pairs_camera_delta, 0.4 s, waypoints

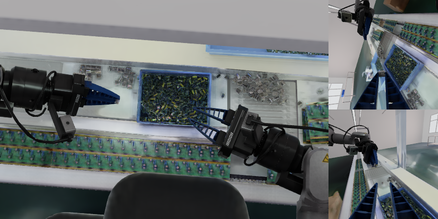R 71 14 933, -91 -39 12, 41 -87 27, 24. L -118 -26 960, 94 13 31, -33 54 77, 12. Camera 1127, 0 -20 -98

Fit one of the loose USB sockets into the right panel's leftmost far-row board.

R: position x=-34 y=+3 z=-2 rotation rx=+3.8 ry=-6.8 rz=-7.5 grip=-1 | L: position x=+33 y=+24 z=-22 rotation rx=+9.4 ry=+14.7 rz=-0.2 grip=-5
